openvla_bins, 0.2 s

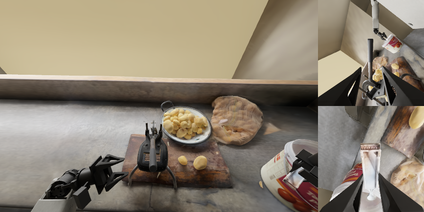R 568 280 416, -3 80 60, -43 -55 72, 35. L -130 222 372, 97 -26 1, 26 96 8, 51. Base. Camera 810, 1 -79 -62

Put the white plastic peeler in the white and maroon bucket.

146 121 129 127 127 129 43 128 128 128 128 128 128 148 128 128 128
